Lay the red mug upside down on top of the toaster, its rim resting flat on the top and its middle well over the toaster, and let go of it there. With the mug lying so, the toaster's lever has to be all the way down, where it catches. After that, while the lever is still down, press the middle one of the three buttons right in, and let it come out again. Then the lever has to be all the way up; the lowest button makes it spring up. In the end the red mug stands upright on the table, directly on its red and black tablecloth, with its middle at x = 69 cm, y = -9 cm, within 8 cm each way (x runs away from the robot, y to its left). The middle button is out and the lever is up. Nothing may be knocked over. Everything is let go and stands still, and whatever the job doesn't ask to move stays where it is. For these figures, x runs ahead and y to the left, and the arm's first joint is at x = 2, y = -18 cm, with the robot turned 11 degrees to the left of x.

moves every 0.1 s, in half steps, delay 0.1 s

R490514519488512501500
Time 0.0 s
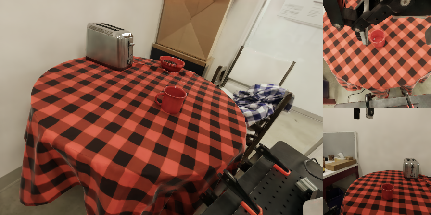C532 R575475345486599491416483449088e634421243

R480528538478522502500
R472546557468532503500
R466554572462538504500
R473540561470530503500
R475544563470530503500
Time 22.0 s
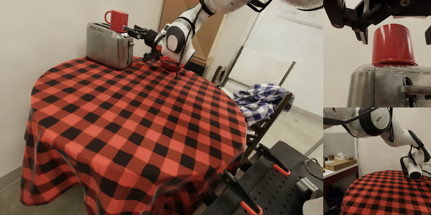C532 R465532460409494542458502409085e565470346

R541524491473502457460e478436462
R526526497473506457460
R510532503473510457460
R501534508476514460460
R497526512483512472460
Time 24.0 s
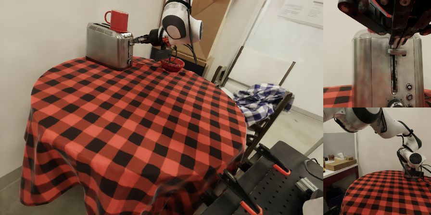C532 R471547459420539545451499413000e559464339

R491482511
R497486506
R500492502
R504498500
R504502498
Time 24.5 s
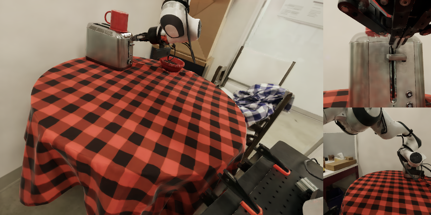C532 R469545461419537546451500413000e558466340

R504502498
R504502496
R504500496
R504500498
R504500498
R504500498
R504500498
hold
R502496498
R500496498
R500496498
R500496496
R500510496
R501526494
R501548494
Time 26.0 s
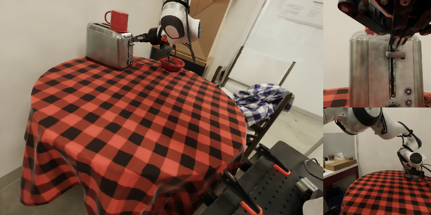C532 R470547461420538546450500413000e558467340

R500566496
R498580498
R498590500
R494574505
R493566509
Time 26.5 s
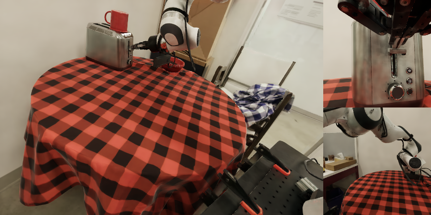C532 R471556459420540545451498413000e558469340

R493558509
R493560509
R495560507
R495560507
R496560504
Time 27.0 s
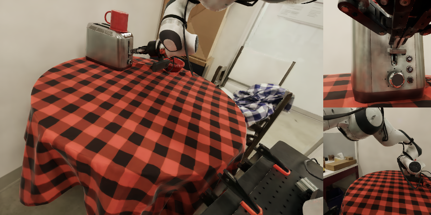C532 R471561459419539545451498413000e558474342

R496558504
R496558504
R496552504
R498550504
R498554502
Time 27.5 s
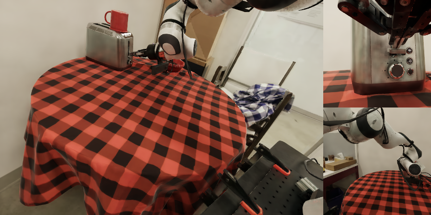C532 R471563460419538545451498413000e558477342

R500554502
R500554500
R500554500
R502554500
R502554498
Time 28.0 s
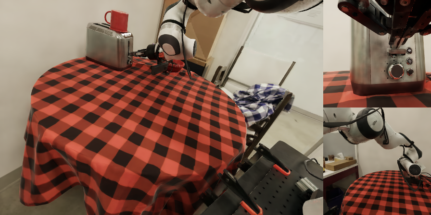C532 R471563460419537545451498413000e558477342

R502556498
R502554498
R502554498
R502554498
R502514500502498498500
R500474502502494496500
R526488513494494487500
R551504525487496477500
R557514528487500477500
R545536527487502477500
R525548523490504481500
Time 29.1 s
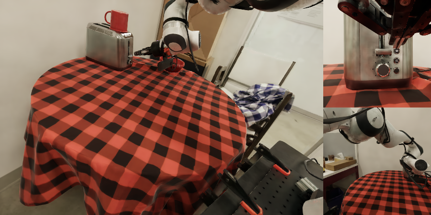C532 R477563463422547540454500411000e559476343

R511556523490504483500
R498558522494502485500
R490552521497502488500
R478538521499502492500
R470524519
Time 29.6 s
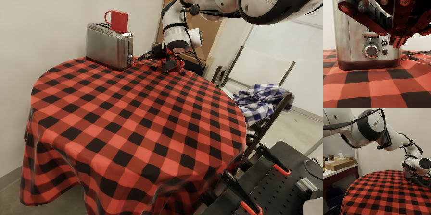C532 R482571466427558537453498412000e559482344

R464516518
R462512516
R467510512
R467512512
R467512510
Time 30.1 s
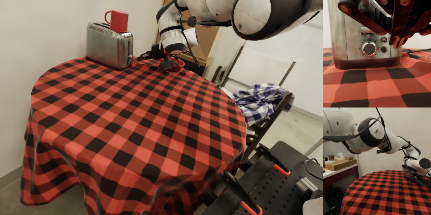C532 R479572468428558537453498412000e559488344

R471510509
R474512505
R478512504
R480510502
R482510502
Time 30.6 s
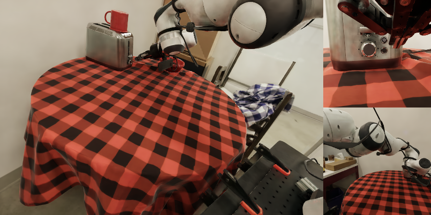C532 R478572469428558537453498412000e559491344

R482508502
R484508500
R486502500
R490498501
R496494502
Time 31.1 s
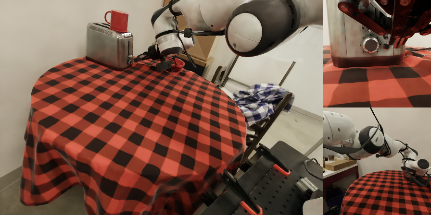C532 R476574468428559538453499412000e558494344

R500494504
R504496504
R504498502
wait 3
R496500496
R489500493
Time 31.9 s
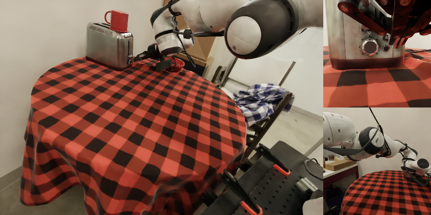C532 R475573469428558538453500412000e558495344

R489500493
R485500492
R483500490
R483500492
R487500493
R489500495
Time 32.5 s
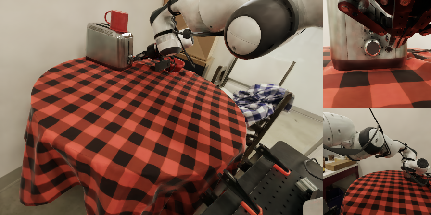C532 R474573468428558538453499412000e558495343

R492500497
R492500497
R492500497
R494500497
R494500497
R494500497
R496500496
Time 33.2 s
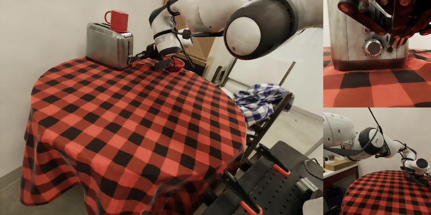C532 R474573468428558538452500412000e558496343

R496500496
R496500496
R511500505
R523500512
R528500513
R530510513
R529516509
R525520507
R519520504
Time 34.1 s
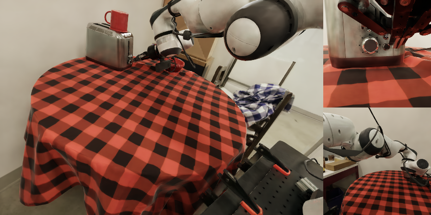C532 R476575469429559539452499412000e558496344

R515518504
R511514505
R506508503
R502502504
R503498506
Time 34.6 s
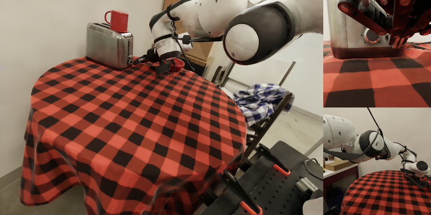C532 R475578468429559538452499412000e559498343

R507496507
R509496509
R511498509
R513498509
R513500509
